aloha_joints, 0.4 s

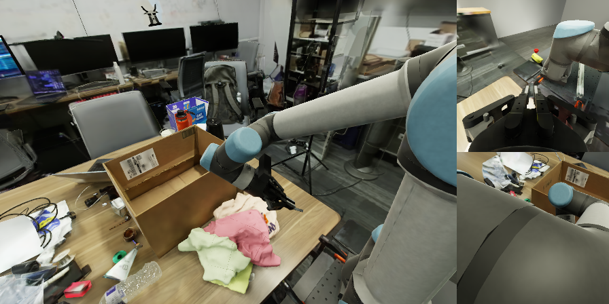R joints -190 -84 117 -73 -117 156, 270 -27 255, -75 -33 -57, -43 90 4, 9. Camera 170 406 765, 48 -65 -59, -83 -56 -5
[-3.321, -1.473, 2.036, -1.266, -2.045, 2.725, 0.10]

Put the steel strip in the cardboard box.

[-3.315, -1.481, 1.998, -1.248, -2.040, 2.694, 0.01]
